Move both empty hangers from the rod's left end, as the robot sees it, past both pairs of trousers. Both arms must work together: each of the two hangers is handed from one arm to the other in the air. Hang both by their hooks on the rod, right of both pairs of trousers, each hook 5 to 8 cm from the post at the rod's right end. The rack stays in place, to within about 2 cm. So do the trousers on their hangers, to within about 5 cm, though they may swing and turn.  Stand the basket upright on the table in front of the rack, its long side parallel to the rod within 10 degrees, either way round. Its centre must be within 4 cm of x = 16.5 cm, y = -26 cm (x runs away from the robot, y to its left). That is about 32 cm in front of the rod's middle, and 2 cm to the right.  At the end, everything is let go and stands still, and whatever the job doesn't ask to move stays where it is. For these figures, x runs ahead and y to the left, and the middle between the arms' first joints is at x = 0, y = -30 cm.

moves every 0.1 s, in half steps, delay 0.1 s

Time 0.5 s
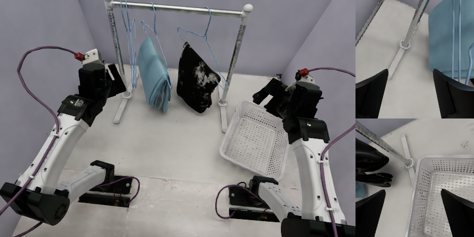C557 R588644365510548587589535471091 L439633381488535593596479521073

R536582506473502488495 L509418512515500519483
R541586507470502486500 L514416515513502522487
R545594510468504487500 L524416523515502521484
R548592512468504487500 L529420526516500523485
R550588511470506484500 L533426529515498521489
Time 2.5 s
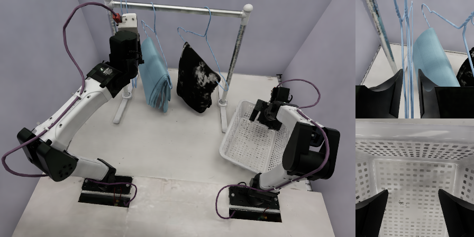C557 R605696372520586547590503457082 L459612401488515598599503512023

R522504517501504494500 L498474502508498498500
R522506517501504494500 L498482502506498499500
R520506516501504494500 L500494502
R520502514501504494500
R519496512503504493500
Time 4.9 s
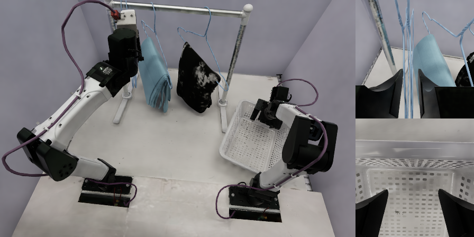C557 R608699375523586546590499456082 L459609401487512598599501513023

R523506554500500502500
R527498576502494502500
R525496584504490501500
R520494586503484503500
R516494587503482503500
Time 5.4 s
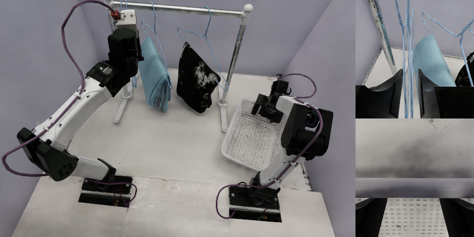C557 R613700388522586546591499458082 L459609401487512598599501513023

R511494586501480504500
R507496574500482502500
R501498551498484502500
R496500538497486503500
R493498530497486505500
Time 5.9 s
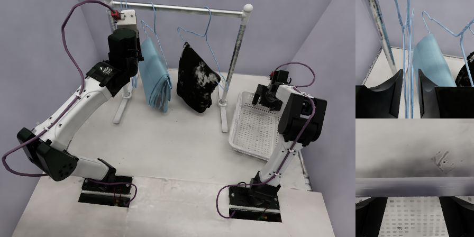C557 R617700403519585549594499466082 L459609401487512598599502513023

R493498532497488505500
R492498528497488505500
R491500523497490505500
R489500513497492505500
R488500511497492505500
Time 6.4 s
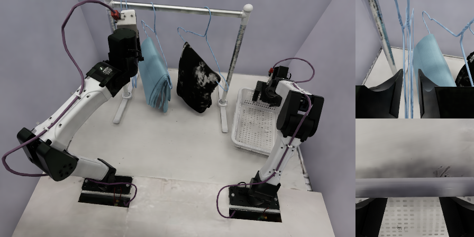C557 R618700408517585550595499469082 L459609401487512598599502513023

R489498513499492504500
R490498519499492504500
R490498521499492504500
R489500515499494504500
R487500507499494504500
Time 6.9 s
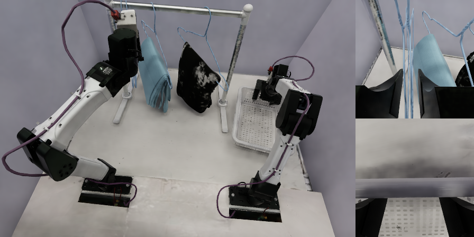C557 R618700411516585550596499471082 L459609401487512598599502513023

R488500501499496504500
R487498499499496504500
R487498499499496504500
R485498499499496504500
R489498498
R494498499
R498498498
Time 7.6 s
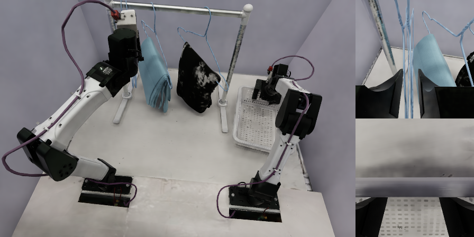C557 R617701411514586550596500473082 L459609401487512598599502513023

hold
hold
hold
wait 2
R498490490498504502495
R494482481499508504495
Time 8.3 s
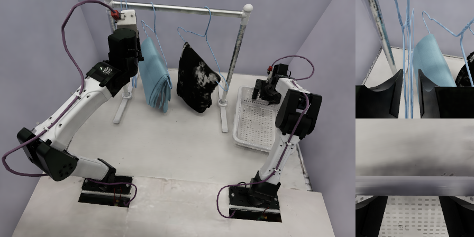C557 R617700411513586550596501473081 L459609401487512598599502513023

R487458460500516508494
R481434443503524514500
R474412424506532517500
R471394416511538520500
R472400414512546524495
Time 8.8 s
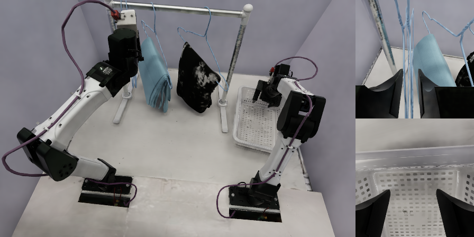C557 R614693403513587548593506464075 L459609401487512598599502513023

R472418406510550526495
R473438399505554532495
R472446396503554532500
R471446398505554532500
R471444398505554532500
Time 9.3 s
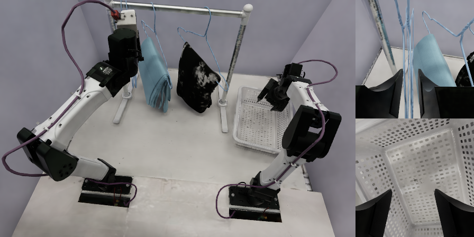C557 R609679387513586549578522441069 L459609401487512598599502513023

R469450400507554531500
R472460404507554531500
R470478402505554532495
R470490402504554534495
R470496402504554534495
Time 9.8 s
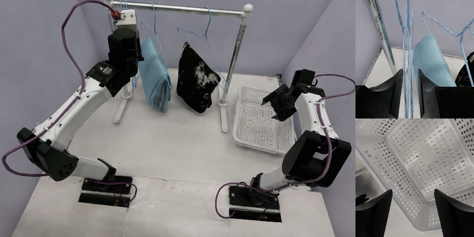C557 R604670371513586550553536424065 L459609401487512598599502513023

R470498404504554534500
R470498404503554532500
R468500405503552532500
R468504405504552534500
R469506407502552534500
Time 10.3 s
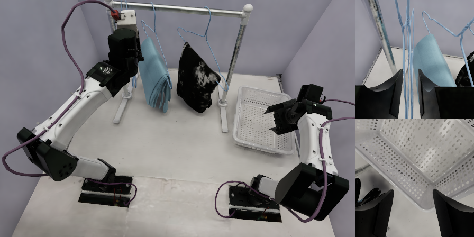C557 R600667354514585550523547415064 L459609401487512598599502513023

R469520407502550534500
R468532413501546533500
R472536432500536527500
R477540446499530523500
R482540459498524519500
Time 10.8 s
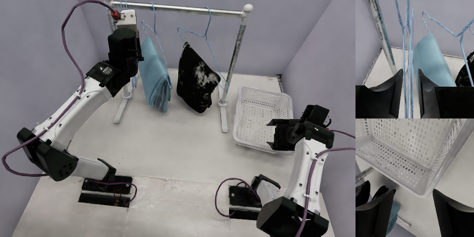C557 R596668340515585551495552415064 L459609401487512598599502513023

R485544460498522519500
R486540464497518515500
R487534470499516513500
R488530476498512511500
R491530477498512511500
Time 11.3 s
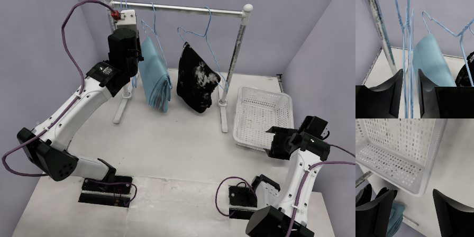C557 R594672335514585550484552416064 L459609401487512598599502513023

R493530477498512509500
R493530477496512509500
R493530477496512509500
R494526483496508509500
R495524487495508507500
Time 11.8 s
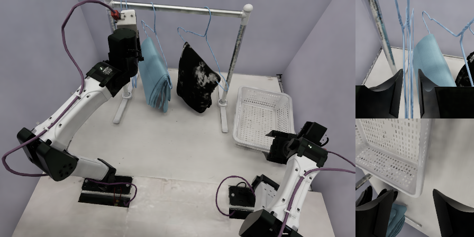C557 R594674332515585550479552417064 L459609401487512598599502513023

R494520491497504507500
R494520491497504505500
R494520491497504505500
R494520491497504505500
R496516493497504505500
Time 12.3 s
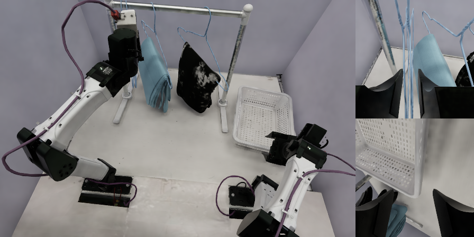C557 R593676331514586549478552417064 L459609401487512598599502513023

R499508496
hold
hold
hold
hold
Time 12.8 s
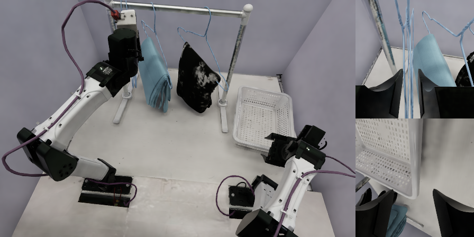C557 R593677331514586549476551417064 L459609401487512598599502513023

R503514505 L500504510496498501500
R509528510498498500500 L502508520490498500500
R517552523 L503516538483496498500
R526560533503496497500 L502524547479494497500
R526546535507496494500 L496530538479494499500
R525534539510496491500 L491532531482494500500
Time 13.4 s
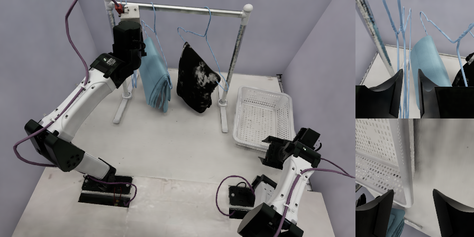C557 R594688332509589544473545415064 L461609407486519597599502514023

R526522543512496489500 L487526523487496499500
R522522544512496489500 L487516523491496498500
R518518535508496492500 L486512522493498497500
R513510532508496492500 L489512523495498497500
R513504530508498492500 L488512521
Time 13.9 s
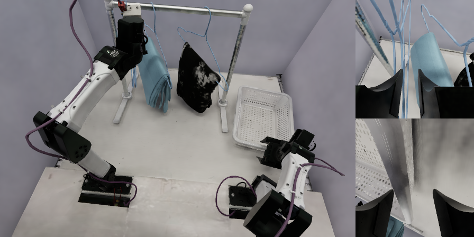C557 R596693336510588546474547416064 L460612411486524596599503514023

R510504526506498492500 L489512523495498497500
R509508523505498493500 L489510525
R510504518505498493500 L490506521
R511502514505498493500 L490508519
R509498512505498493500 L490508519496496499500
